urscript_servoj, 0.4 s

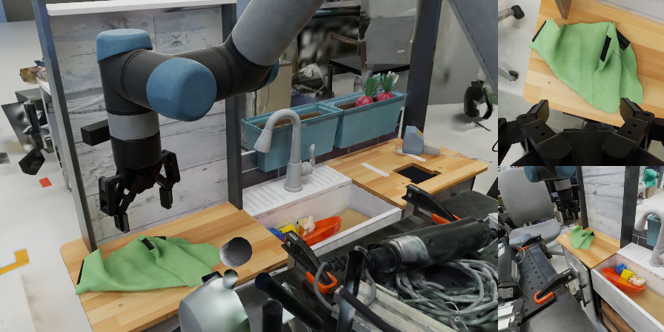R joints -165 -52 101 -139 -90 -6, 563 294 144, 0 0 -100, 36 -93 0, 85. Camera -47 448 544, 77 -45 -45, -51 -86 0
servoj([-2.8738, -0.9094, 1.7542, -2.4199, -1.5680, -0.1056])
rq_move(1)

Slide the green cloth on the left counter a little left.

servoj([-2.8739, -0.9401, 1.7611, -2.3945, -1.5702, -0.1045])
